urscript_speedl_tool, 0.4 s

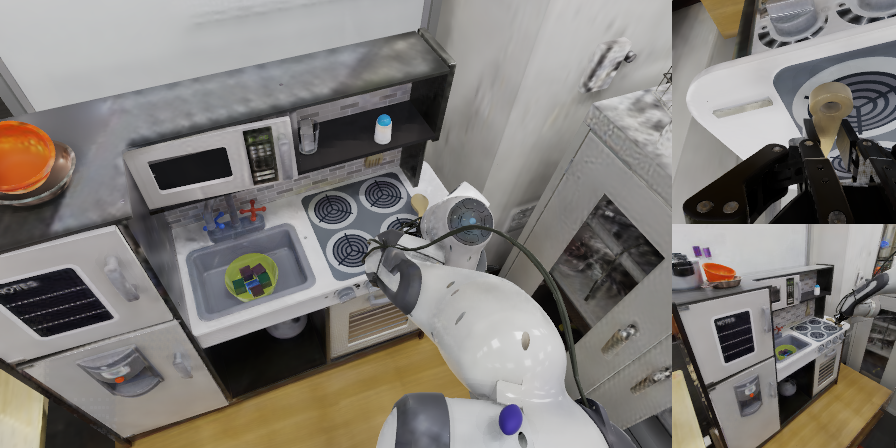R 192 822 615, -1 82 57, -100 0 -3, 20. Camera 867, -1 79 61, 100 1 0

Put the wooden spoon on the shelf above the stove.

speedl(in_tool([-0.007, -0.003, -0.016, 0.00, 0.00, 0.00]), a=5)
rq_move(255)
